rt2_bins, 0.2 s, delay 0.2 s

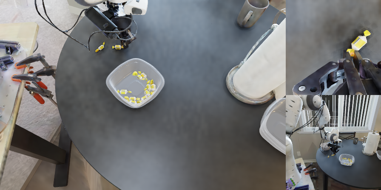R 526 154 18, 0 -1 -100, -58 82 0, 11. Camera 560 -374 587, 4 46 -89, 100 -7 1

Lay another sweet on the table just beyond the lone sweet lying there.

0 128 128 135 128 128 128 184
